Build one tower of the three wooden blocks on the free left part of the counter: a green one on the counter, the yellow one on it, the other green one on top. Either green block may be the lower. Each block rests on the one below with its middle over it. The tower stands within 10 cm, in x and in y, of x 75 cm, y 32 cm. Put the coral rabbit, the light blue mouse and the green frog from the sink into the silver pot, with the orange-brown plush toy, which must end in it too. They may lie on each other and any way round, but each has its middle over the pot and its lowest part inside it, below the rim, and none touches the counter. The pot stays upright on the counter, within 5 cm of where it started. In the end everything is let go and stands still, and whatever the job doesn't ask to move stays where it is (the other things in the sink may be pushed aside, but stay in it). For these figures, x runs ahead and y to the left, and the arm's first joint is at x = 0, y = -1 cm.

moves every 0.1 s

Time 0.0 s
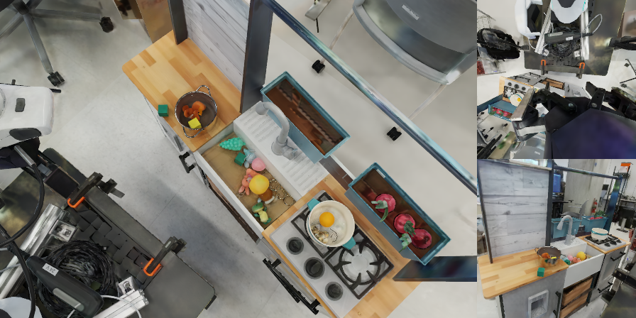C573 R422652289507598482417516554088e360553200

R506510515501502499500
R512521531502505499500
R519540554503510498500
R524555571504513497500
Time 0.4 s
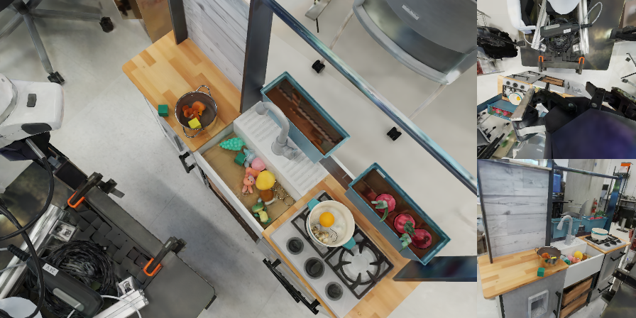C573 R424657296509598485420516558088e364551207

R525567580504517497500
R524573583504518497500
R521575581504519497500
R519574579505520497500
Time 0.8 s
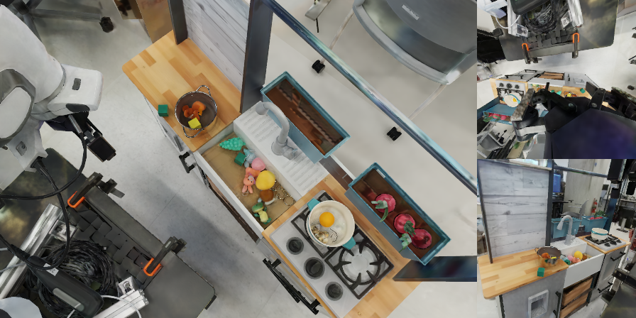C573 R429677317511599488432516572088e381550230

R517572577506520497500
R516570575507520497500
R515569575507520497500
R514569575507520496500
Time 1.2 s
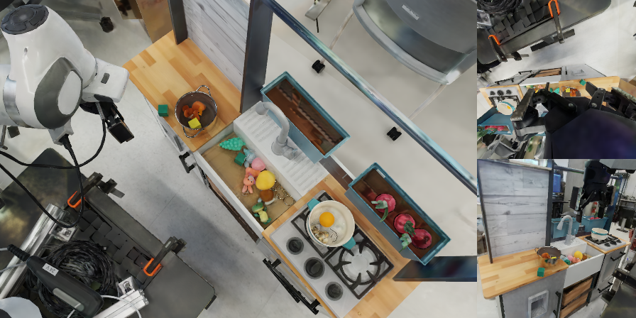C573 R432697335512599492448513584088e399558251

R515569575507521496500
R516570575507521495500
R517571574507520495500
R518571574507520494500
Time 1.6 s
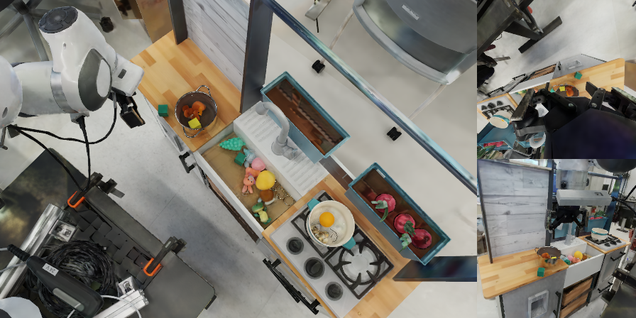C573 R434717354514599495467509594088e408574270

R518569572507519494500
R518568571507519493500
R516559561507517493500
R514552552507515493500
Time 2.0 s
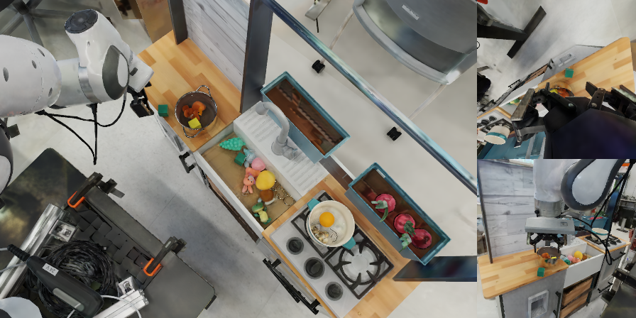C573 R437736369517599497485505599088e408592285

R512540538506512494500
R510530528506510495500
R507516512505507496500
R504505499504504496500
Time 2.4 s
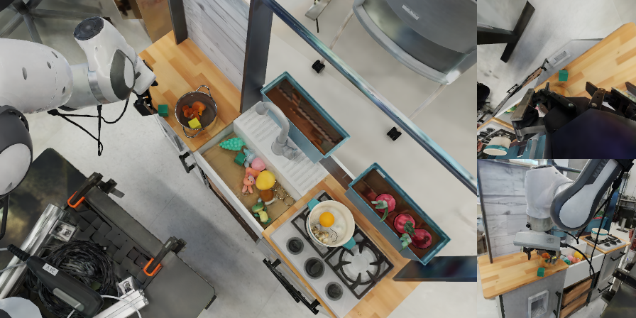C573 R438746375519598499494502600088e407602291

R503498497503502497500
R502495498502501497500
R502494498
R502493499
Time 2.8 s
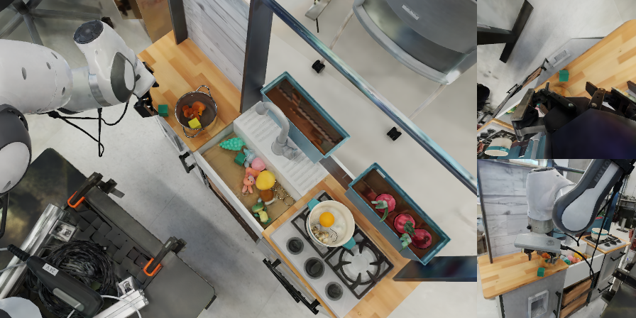C573 R438747374520598500495501600088e406603291

R502493499
R502493499
R501493498
R500494498
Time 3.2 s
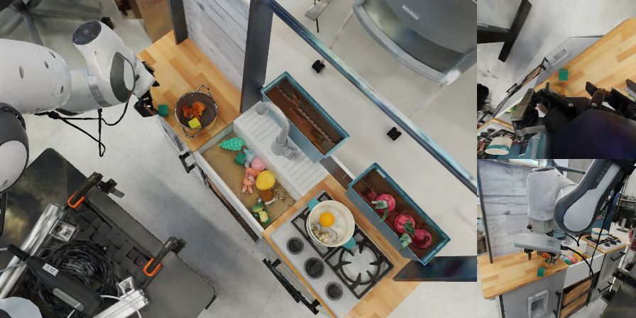C573 R439746375522598501496500600088e406602291

R500495498
R500497498
hold
hold
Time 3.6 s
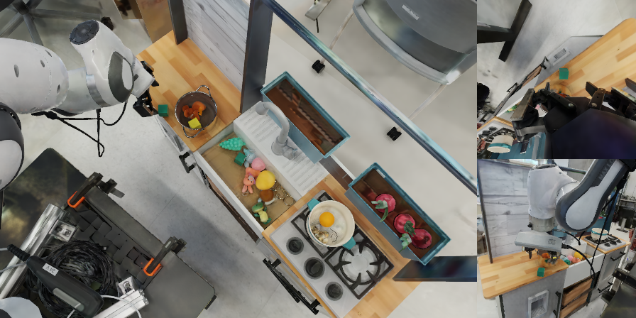C573 R438745374522597501496500600088e405601291

hold
hold
hold
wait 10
R499512504500501500467
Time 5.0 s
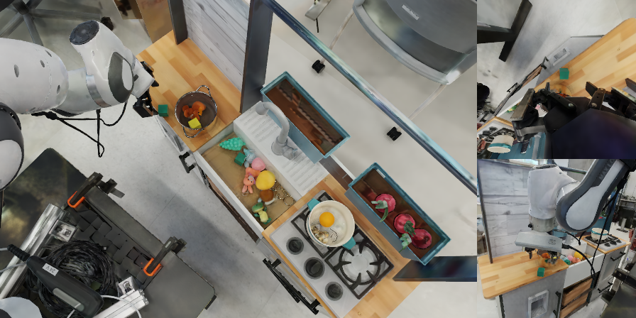C573 R438745374522598501496500600087e405601291

R499522507500501500467
R502536511500501500470
R507547514501501500481
R508546512501501500491
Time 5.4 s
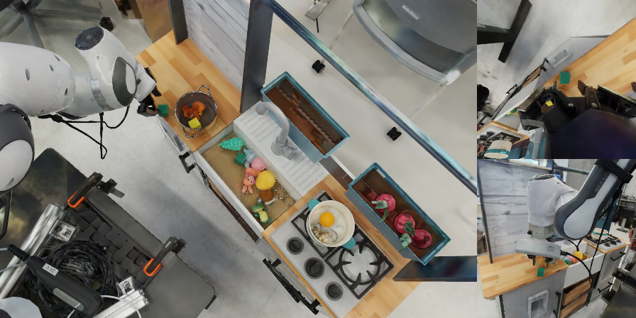C573 R438752374522598500496501600056e406606292

R509542509
R507529504
R504518500
R503509501
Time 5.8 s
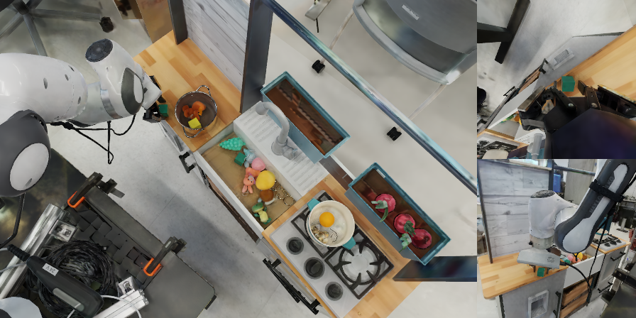C573 R440761373522598500496501600056e407614294

R502504502
R502502503
R501502503
R501502503
R501502503
R501502503
R501502502
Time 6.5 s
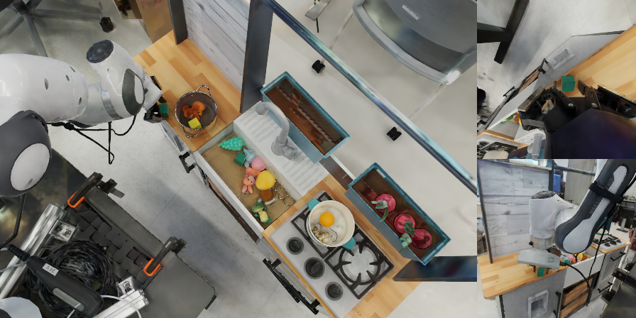C573 R440761374522598501497500600056e407614294

R501502502
hold
hold
hold
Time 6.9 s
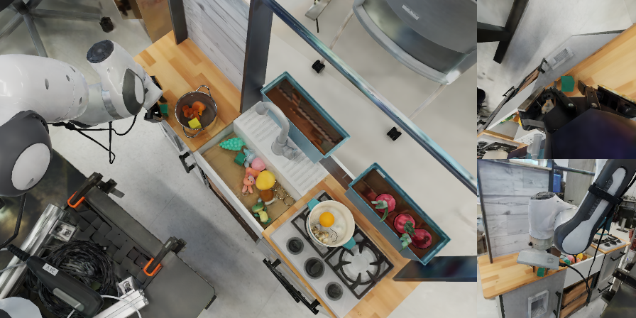C573 R440762374522597501497500600056e406615295

hold
hold
hold
R499499499500500500460
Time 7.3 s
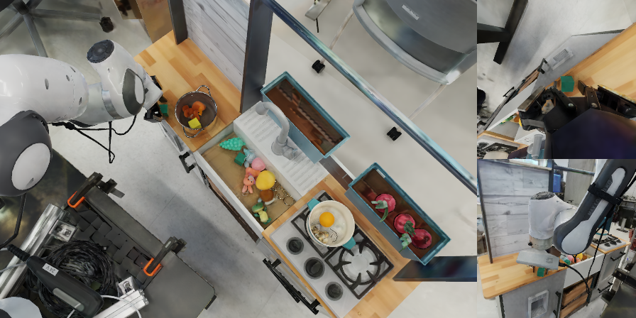C573 R440762374522598501497500600054e406615295

R499499499500499500460
R499499499500499500460
R500499499500499500460
R500499499500500500468
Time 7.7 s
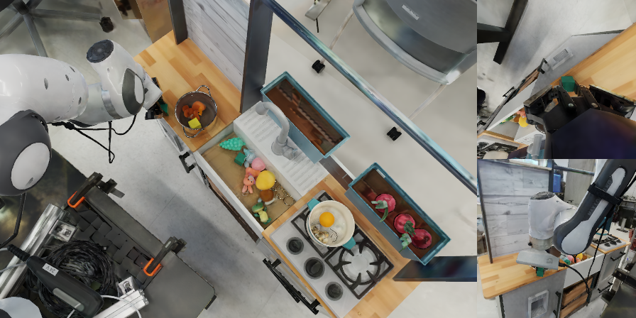C573 R440762374522598501497500600029e406615295

R500499499500500500472
R500499499500500500472
R500499499500500500472
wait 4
R495486495500498500490
R490472491500497501490
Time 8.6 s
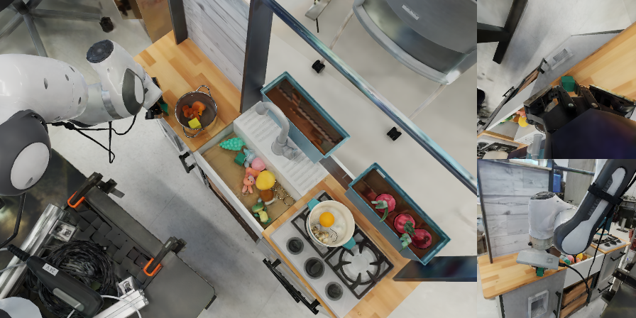C573 R440761375522598502497499600029e406615295

R490464502499486501490
R491460513498475501490
R493467525498465501490
R495477531498460501490
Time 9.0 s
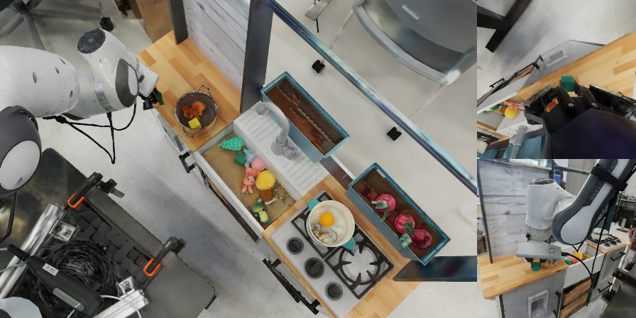C573 R437752380521598507473499596029e407609293

R499486531497457501490
R503491533497456500490
R505496534498455500490
R505500535498455500490
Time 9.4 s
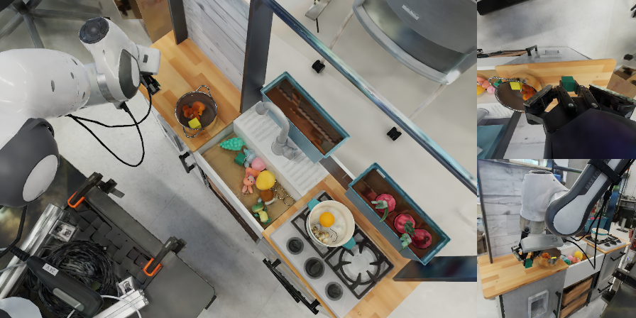C573 R434748389514598514433499574029e412611291

R505505534498458500490
R506508533499461500490
R508519528499470500490
R509529524499478499490
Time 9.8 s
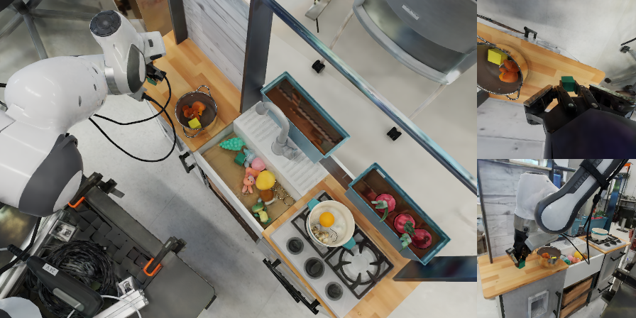C573 R433750396507598517410499544029e417619290

R510531514500487499490
R509530507500493499490
R509524503500497499490
R510518504
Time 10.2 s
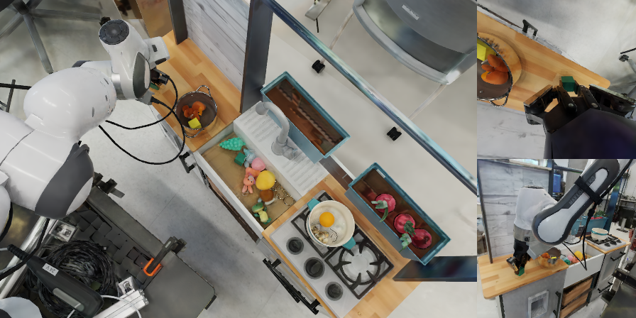C573 R432759396506598516407499537029e418627291

R509512504
R509509503
R509506504
R510503505
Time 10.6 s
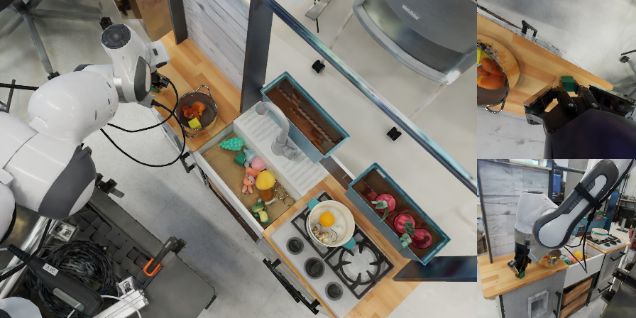C573 R432762396505599516407499537029e418629291

R510501505
R510501505
R510501505
R509501505
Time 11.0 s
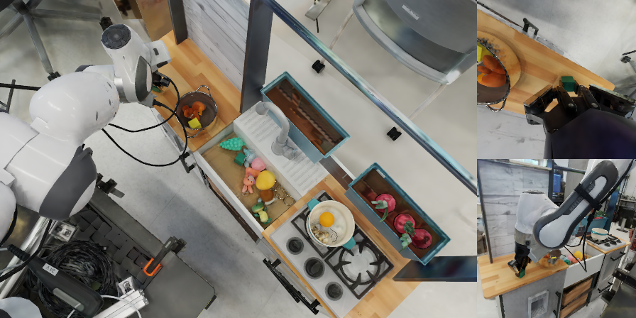C573 R433762396507598517407500536029e418630291

R506501504
R502501502
hold
R498501500
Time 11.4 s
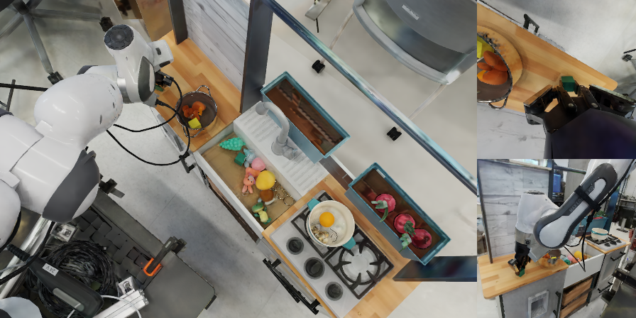C573 R435762397507598518407500536029e418631290

R498501499
R498501499
R498501499
R498501499
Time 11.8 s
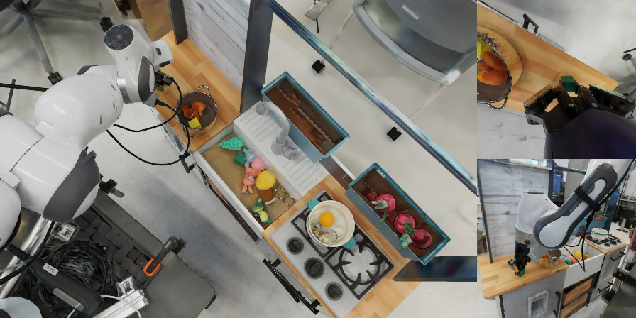C573 R435762397507598518407500537029e418632290

R498501499499500500516
R498501498499500500516
R499501498499500500516
R500500499499500500508
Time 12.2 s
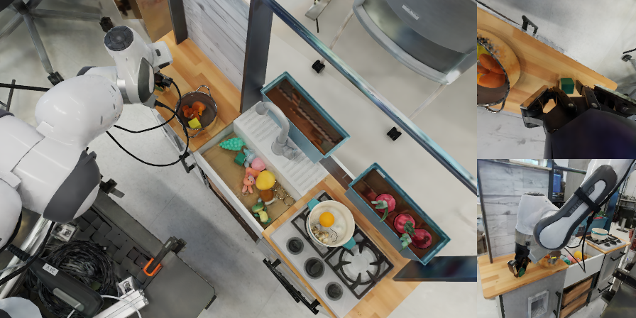C573 R434763397506598518407499537045e418632291

R502497501
R503495502
R502495501
R501497500
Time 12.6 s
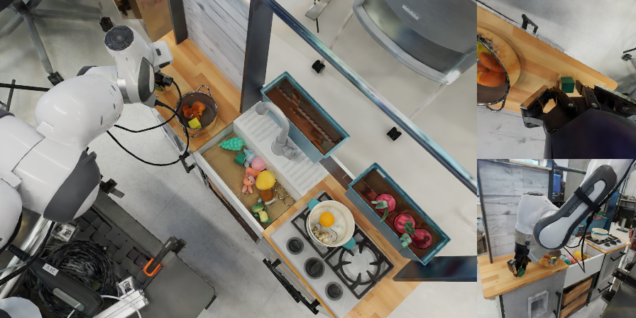C573 R434763397506598518407499537045e418632291

R500498498
R500498498
R500498499
R498482492
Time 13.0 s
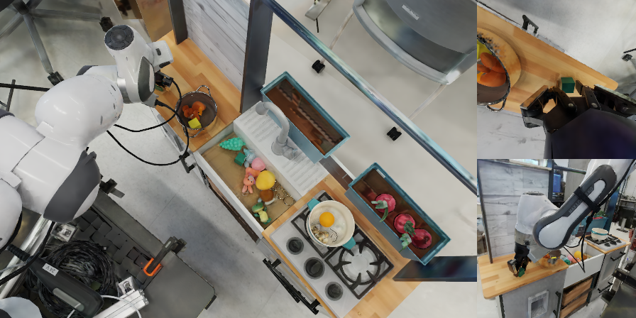C573 R434763397507598518407500537045e418631290

R495465485
R495443474499505500500
R496425464499510500500
R506435463498523501500
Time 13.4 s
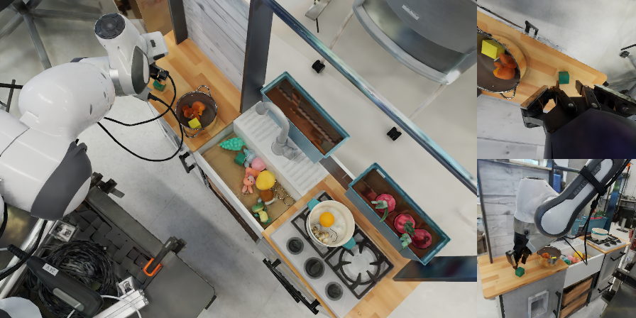C573 R434749396508598518409500542045e419620289

R516452464498534501500
R522475464497542502500
R523491466497546502500
R521498468497548502500
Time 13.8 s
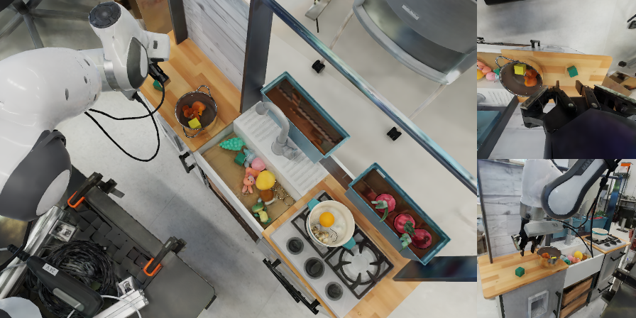C573 R441740389513599512434500575045e417607288

R519498470497549502500
R519496470497549502500
R520494471497550502500
R521493471498550502500
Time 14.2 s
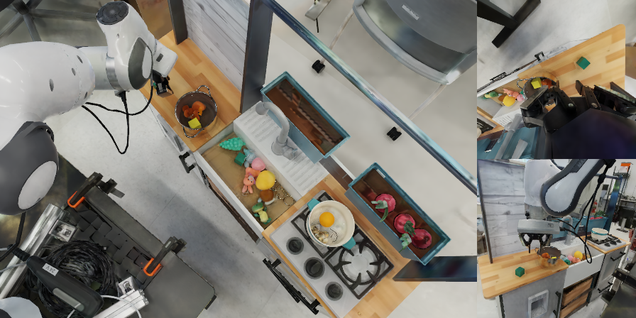C573 R448740382514599502478502598045e414605289

R522493471498550502500
R522494472498549502500
R521495473498549502500
R521496475498549501500
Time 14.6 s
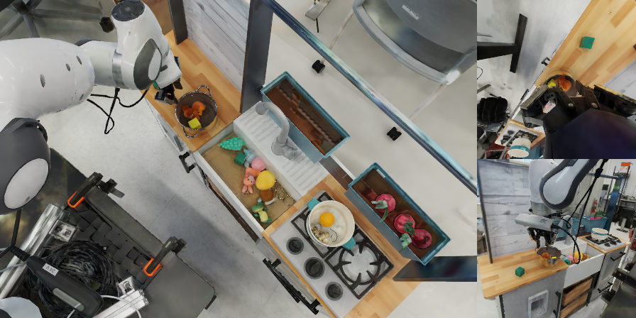C573 R455739375511599493528504596045e413604288

R521498477498549501500
R520500480498546501500
R519502482498543501500
R517506486499536501500
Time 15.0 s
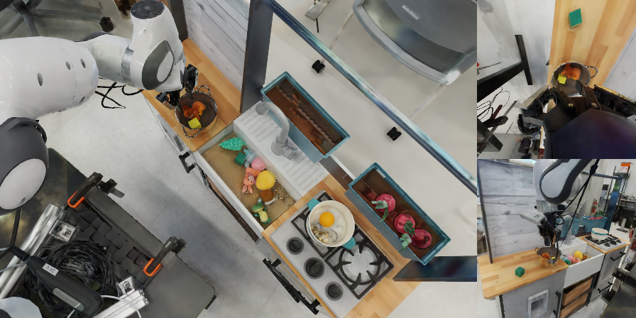C573 R461737368506599486567506574045e413604288

R515510490499531501500
R511516493500522501500
R508520496500516501500
R505518498500510501500
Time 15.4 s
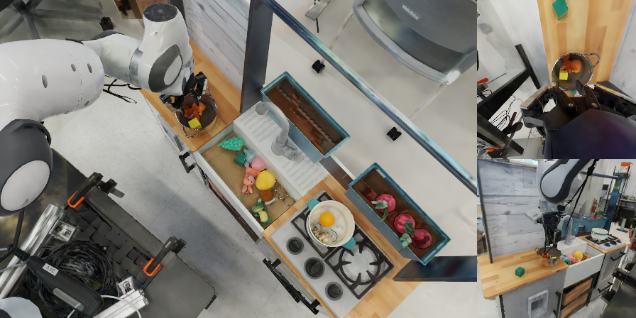C573 R464739365503599484581507558045e414605289

R503514500501506501500
R503510501501504501500
R503507502501503501500
R503506502
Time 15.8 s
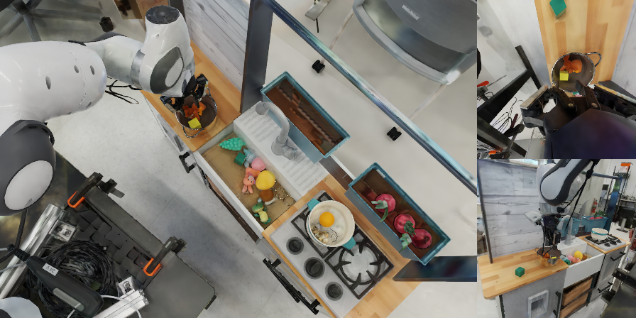C573 R464740365502599484583507556045e414607289

R503506501
R503506500
R502505500
R501503500
